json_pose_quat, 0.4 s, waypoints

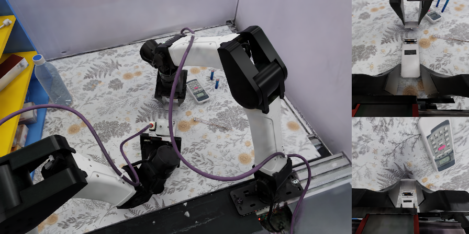R 374 -144 37, 30 -16 -94, -42 -91 2, 46. L 227 -72 22, 85 -38 -37, -41 -91 0, 55. Camera -137 3 702, 55 -17 -82, -31 -95 0
{"right": {"position": [0.374, -0.144, 0.037], "rotation": [0.045, 0.963, -0.210, 0.164], "gripper": 0.046}, "left": {"position": [0.227, -0.072, 0.022], "rotation": [0.120, 0.808, -0.173, 0.550], "gripper": 0.055}}

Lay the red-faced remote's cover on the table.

{"right": {"position": [0.387, -0.151, 0.052], "rotation": [0.057, 0.943, -0.210, 0.253], "gripper": 0.039}, "left": {"position": [0.227, -0.073, 0.022], "rotation": [0.121, 0.808, -0.174, 0.550], "gripper": 0.040}}
